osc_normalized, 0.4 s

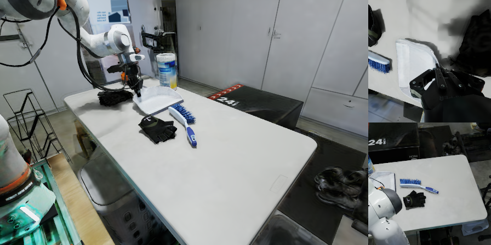R 573 249 44, -1 -25 -97, -13 96 -25, 6. Camera 143 -598 437, 56 63 -54, 73 -68 -4

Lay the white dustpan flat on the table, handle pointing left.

[-0.002, 0.002, -0.002, -0.001, -0.006, 0.005, 0.09]
